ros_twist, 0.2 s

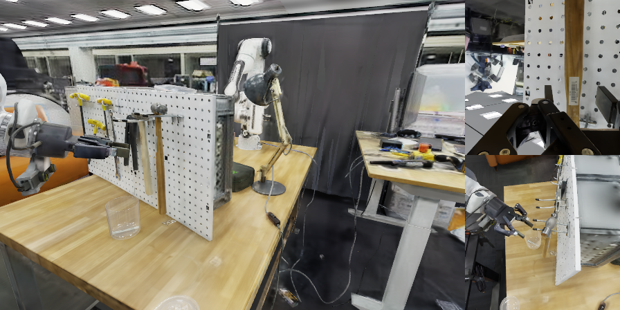R 487 12 269, 79 -57 -25, 58 81 -3, 50. Camera 150 -494 433, 83 48 -29, 51 -86 3

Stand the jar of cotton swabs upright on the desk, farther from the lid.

twist: {linear: {x: -0.069, y: 0.045, z: -0.059}, angular: {x: 0.58, y: 0.62, z: -0.34}}
gripper: {position: 0.049}
